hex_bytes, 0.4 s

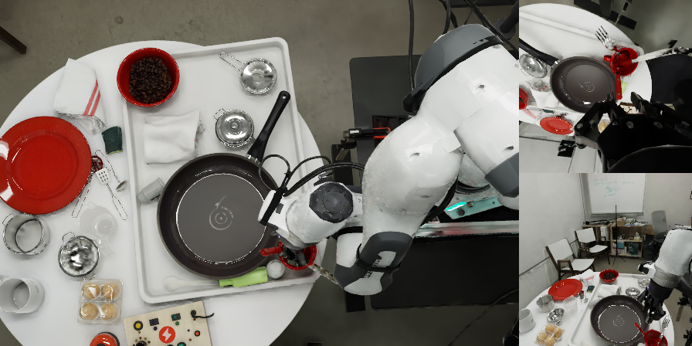R 43 1293 132, -22 97 -9, 37 0 -93, 44. Camera 1497, 0 98 22, 100 0 0

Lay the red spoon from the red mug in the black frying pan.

8008028038008008007F9
